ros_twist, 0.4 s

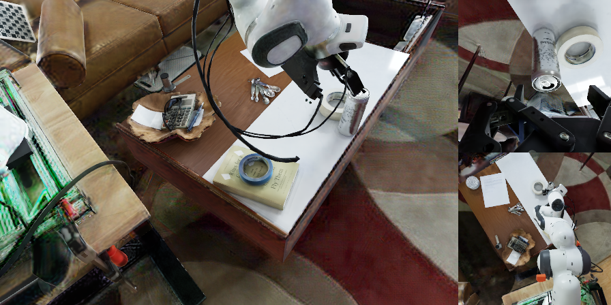R 730 -276 204, 48 -17 -86, 33 94 0, 86. Camera 153 -582 725, 32 52 -79, 77 -63 -10

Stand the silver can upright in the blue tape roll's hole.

twist: {linear: {x: -0.001, y: 0.000, z: -0.002}, angular: {x: 0.01, y: -0.01, z: 0.00}}
gripper: {position: 0.086}
